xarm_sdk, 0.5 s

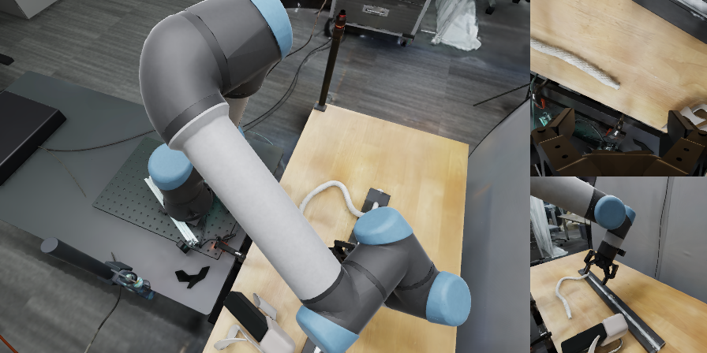R 449 -70 152, -54 12 -83, 28 -91 -31, 85. Camera 379 -268 845, -20 47 -86, 91 40 0
arm.set_servo_cartesian([449.3, -69.6, 152.0, -159.8, 27.5, 26.6])
arm.set_gripper_position(845)

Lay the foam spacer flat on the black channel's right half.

arm.set_servo_cartesian([363.5, 131.8, 121.8, -166.1, 16.8, 52.8])
arm.set_gripper_position(850)
